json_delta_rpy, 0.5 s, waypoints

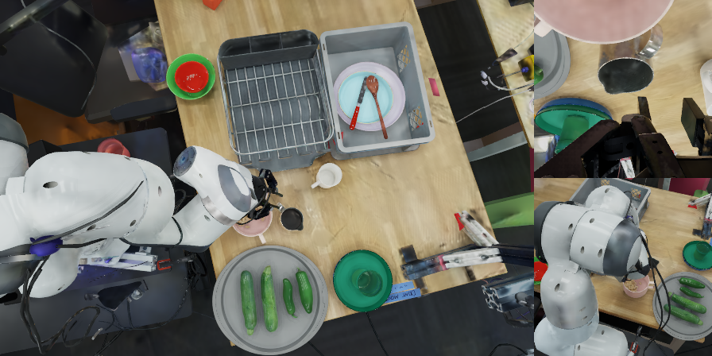R 485 -6 168, 52 -25 -81, 44 90 0, 31. Camera 442 -86 1114, 3 15 -99, 98 -18 0

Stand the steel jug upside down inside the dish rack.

{"arm": {"position": {"x": 54.2, "y": -27.0, "z": -62.8}, "rotation": {"roll": 0.1, "pitch": 0.9, "yaw": -1.3}, "grip": 0.36}}
